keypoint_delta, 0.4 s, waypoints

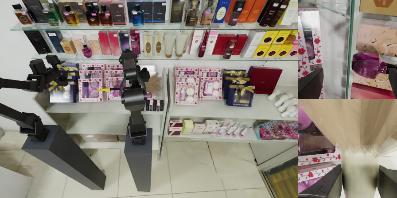R -64 652 618, 16 96 22, 5 22 -98, 26. L -509 604 747, 22 26 94, -4 -96 27, 60. Camera 906, 0 78 63, 100 0 0

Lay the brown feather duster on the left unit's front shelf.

R377570537504507468499495518 L500500500500496501500504499
